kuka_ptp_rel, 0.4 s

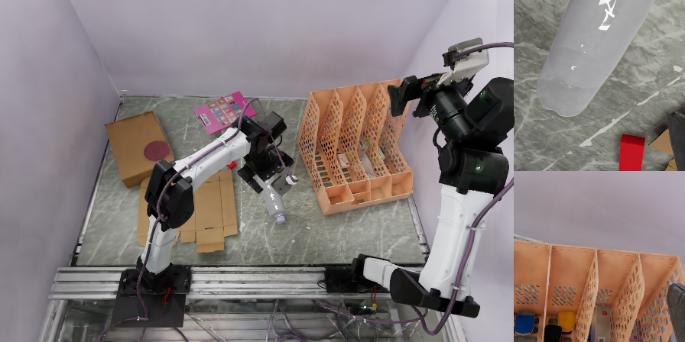R joints -11 68 105 -39 -22 -13, 318 -312 518, 98 19 -2, 19 -96 21, 91. L joints -44 117 109 -70 15 95, 310 -14 140, -4 -34 -94, -63 74 -24, 91. Camera -168 49 949, 51 -4 -86, -1 -100 4

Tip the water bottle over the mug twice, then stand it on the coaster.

L: PTP_REL {A1 -3.16, A2 7.75, A3 6.20, A4 -3.40, A5 -5.71, A6 5.26}
